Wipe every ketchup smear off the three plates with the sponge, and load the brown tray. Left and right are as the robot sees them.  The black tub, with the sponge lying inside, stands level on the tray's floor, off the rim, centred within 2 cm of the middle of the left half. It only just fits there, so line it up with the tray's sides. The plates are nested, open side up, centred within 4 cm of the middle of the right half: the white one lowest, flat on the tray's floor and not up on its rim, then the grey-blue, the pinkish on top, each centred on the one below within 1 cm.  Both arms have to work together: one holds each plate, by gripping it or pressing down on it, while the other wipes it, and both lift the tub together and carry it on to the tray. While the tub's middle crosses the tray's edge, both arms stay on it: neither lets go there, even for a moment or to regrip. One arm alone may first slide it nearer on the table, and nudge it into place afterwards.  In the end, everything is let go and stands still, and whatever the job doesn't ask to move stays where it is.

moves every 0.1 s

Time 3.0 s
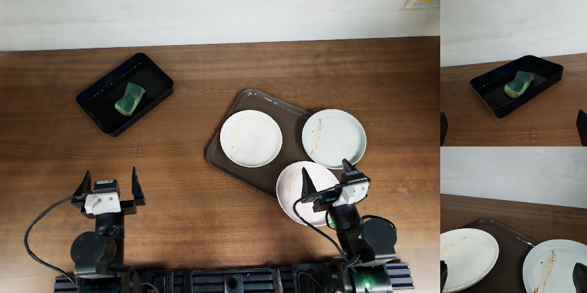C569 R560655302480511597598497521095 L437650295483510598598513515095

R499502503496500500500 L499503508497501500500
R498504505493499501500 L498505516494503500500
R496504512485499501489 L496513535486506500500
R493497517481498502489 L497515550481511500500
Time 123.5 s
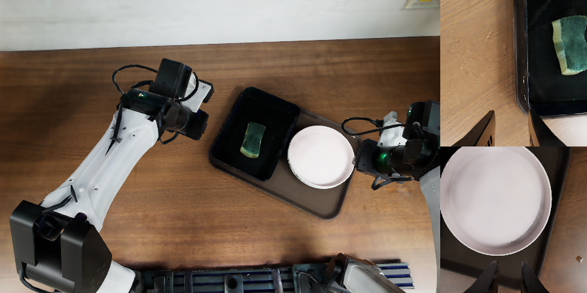C569 R581659303492596528595516473018 L485659329529591530589485457025

hold
hold
hold
hold
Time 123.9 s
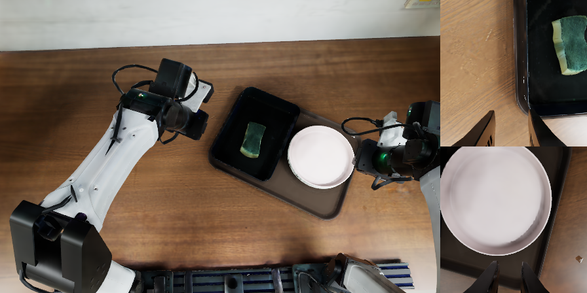C569 R581659303492596528595516473018 L485659329529591530589485457025

done
